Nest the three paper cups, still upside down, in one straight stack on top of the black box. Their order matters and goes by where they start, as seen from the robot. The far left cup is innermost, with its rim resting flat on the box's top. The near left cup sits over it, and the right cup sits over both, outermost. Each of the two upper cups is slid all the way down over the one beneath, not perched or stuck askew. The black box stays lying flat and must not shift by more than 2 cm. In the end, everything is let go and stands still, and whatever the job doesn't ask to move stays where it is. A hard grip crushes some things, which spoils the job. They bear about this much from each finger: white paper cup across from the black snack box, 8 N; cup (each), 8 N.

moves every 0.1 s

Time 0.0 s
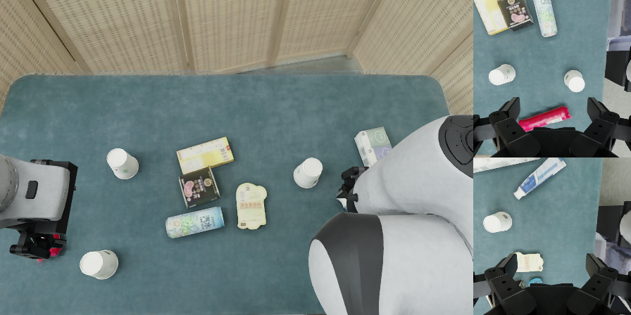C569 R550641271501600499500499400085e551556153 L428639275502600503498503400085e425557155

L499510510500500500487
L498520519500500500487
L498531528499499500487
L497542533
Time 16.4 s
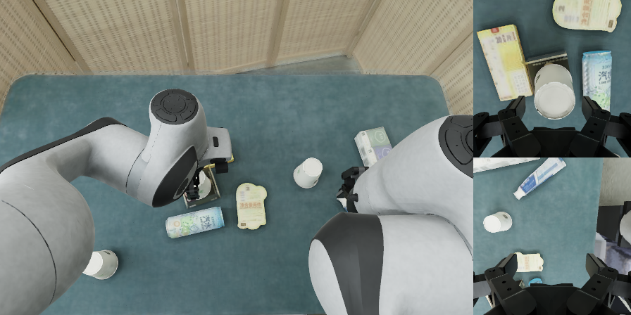C569 R550641271501600499500499400085e551556153 L477684306496600498514498401072e437554220

L482442482497484506500
L472466473498485505500
L464486468498486505500
L462503466498488504500
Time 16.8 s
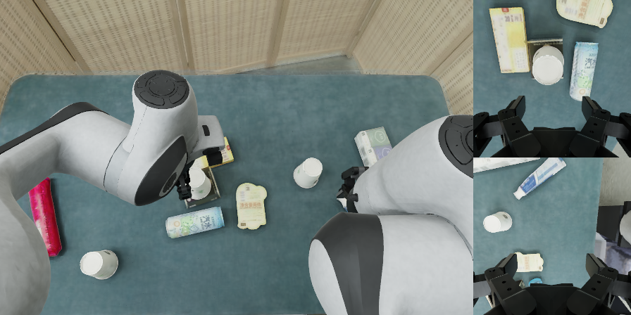C569 R550641271501600499500499400085e551556153 L470671301492600495528498404072e434551209

L460511463497488504500
L460512463497488504500
L462509465498488504500
L462507465499488504500
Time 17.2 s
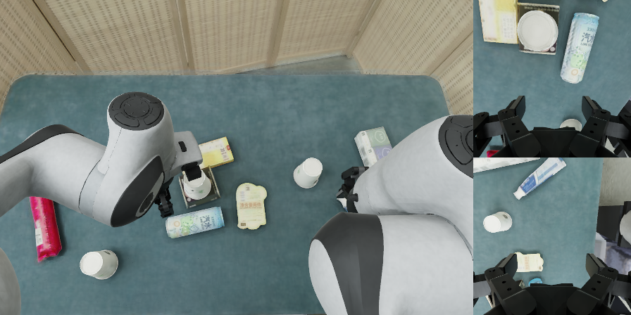C569 R550641271501600499500499400085e551556153 L460675293489599491538496408072e431549203

L462505464499488504500
L464504465499489503500
L463504465499489503500
L462505464499489503500
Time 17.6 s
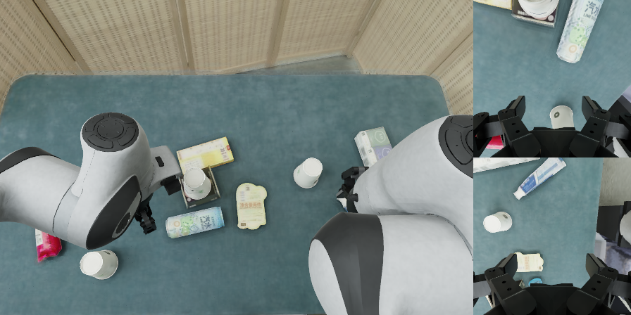C569 R550641271501600499500499400085e551556153 L448677283486598488550496413072e429549196

L463505465499489503500
L463506464499489504500
L463506464499488504500
L465505466499489503500
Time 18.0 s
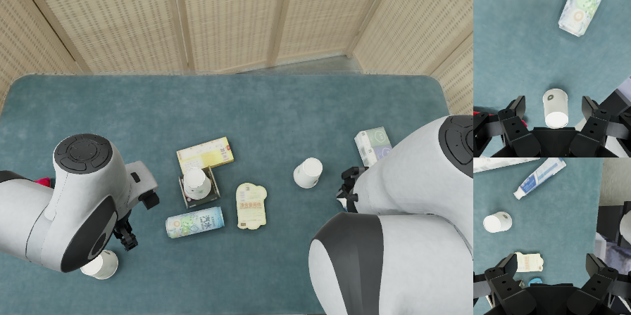C569 R550641271501600499500499400085e551556153 L437679274483597485559498419072e427548189

L464507466499488503500
L465509466499489503500
L467510468499489503500
L477508475499492502500
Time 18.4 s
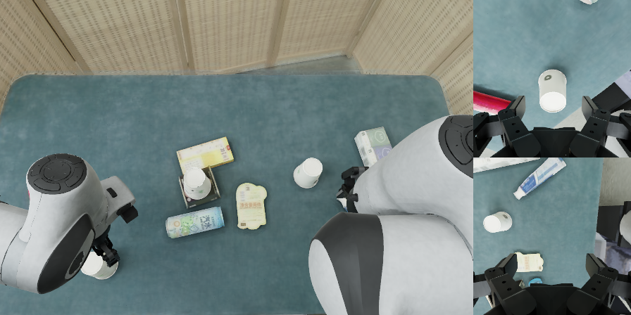C569 R550641271501600499500499400085e551556153 L426682265482596481568498426072e426549183

L482509481500493501500
L487511485500494501500
L488512488501495501500
L490513490501495501500
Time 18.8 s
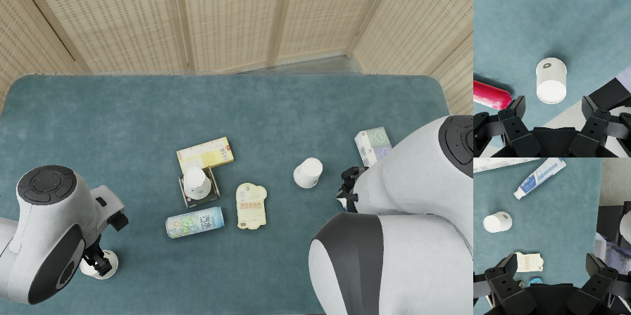C569 R550641271501600499500499400085e551556153 L422684261481596479572499430072e426549182

L491512492501496500500
L493511494501496500500
L494510495501497500500
L494510496501497500500
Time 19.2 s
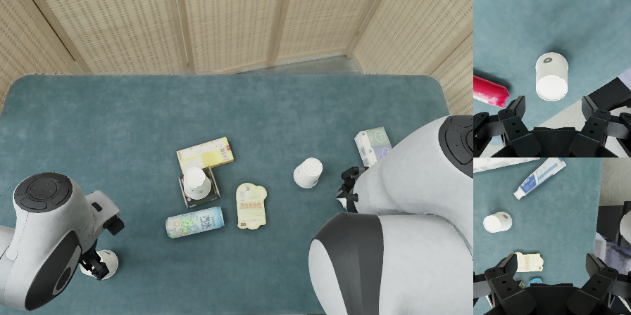C569 R550641271501600499500499400085e551556153 L420687259480596478574500433072e426549182

L494511496
L495510497501497500500
L497509498
L498507499
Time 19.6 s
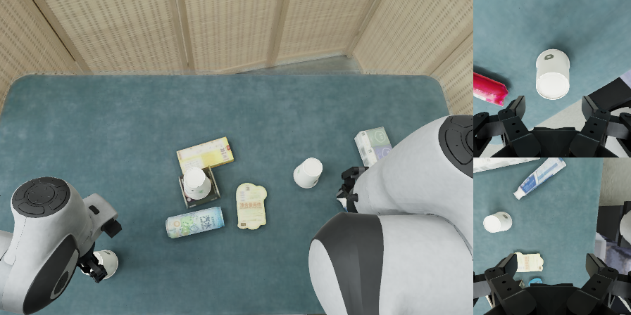C569 R550641271501600499500499400085e551556153 L418688257480596478575501434072e426549182

L500506501
L500506501
L500506501
L500506501
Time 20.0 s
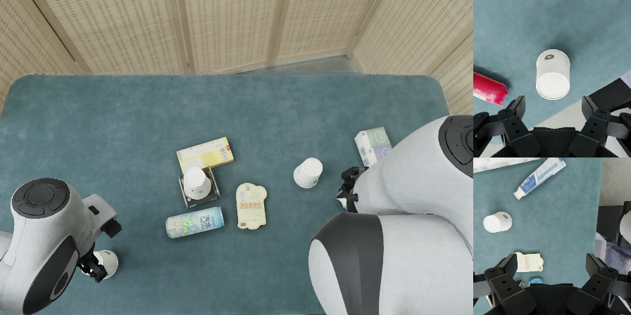C569 R550641271501600499500499400085e551556153 L418688257480596478576501435072e426549182

L500505501
L500504501
L501503501
L501502501
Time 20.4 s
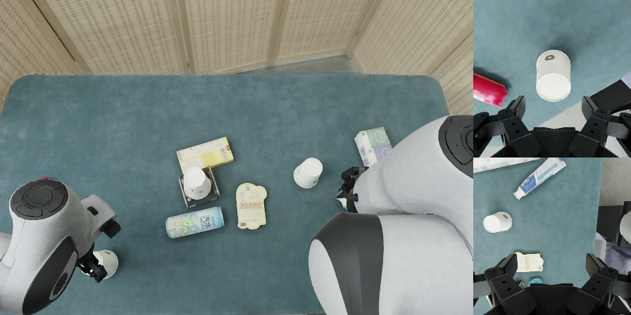C569 R550641271501600499500499400085e551556153 L418689257481596478576501435072e426549183

hold
L501499501
L501498501
L501498502
L501498502
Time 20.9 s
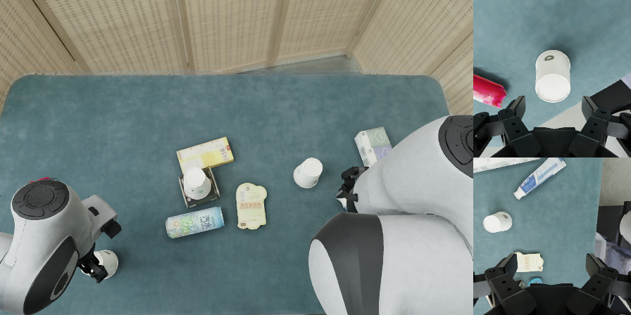C569 R550641271501600499500499400085e551556153 L418690257481596478576500435072e426549184

L501498502
L501498502
L500498501
hold
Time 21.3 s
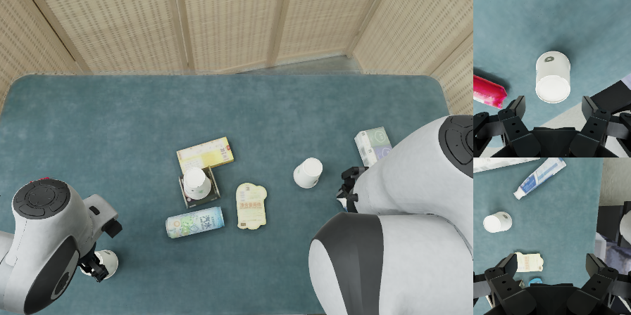C569 R550641271501600499500499400085e551556153 L418690258481596479576501435072e426549184

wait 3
L500509500
L500518500
L500529500
L501536500
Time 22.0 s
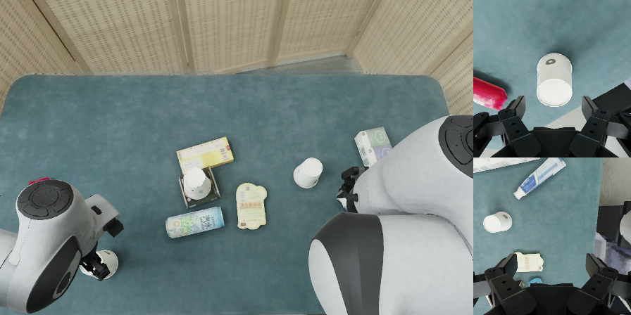C569 R550641271501600499500499400085e551556153 L418692258480596479576502435072e426549188

L500534498
L499532497498500499488
L498527498499500499488
L497522500500500499489
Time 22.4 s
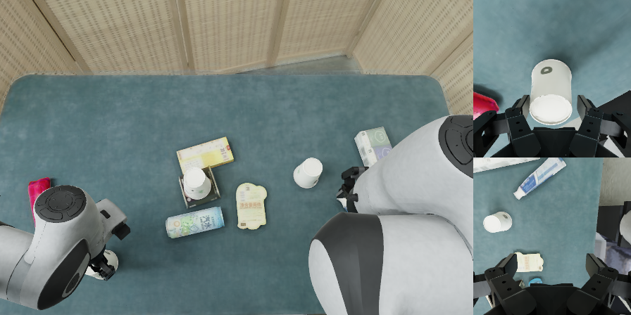C569 R550641271501600499500499400085e551556153 L419700258480596478575500434060e426549198

L497519501
L497516501
L497515502
L498513502
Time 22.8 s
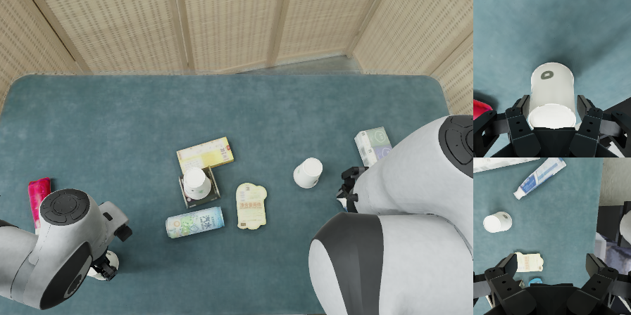C569 R550641271501600499500499400085e551556153 L419704257480596478575500434060e426549203

L498512502
L498511502
L498511503
L497509503
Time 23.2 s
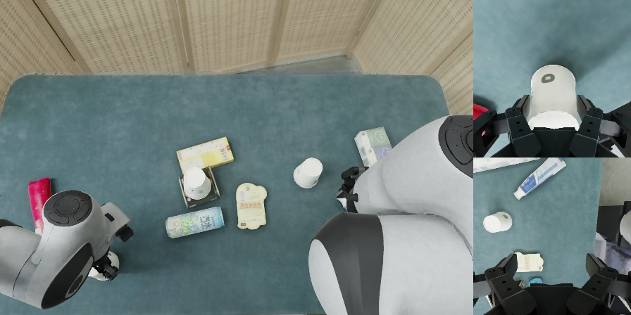C569 R550641271501600499500499400085e551556153 L419706257480596478575500434060e426550206

L497507503
L498506502
L498505502
L498504502
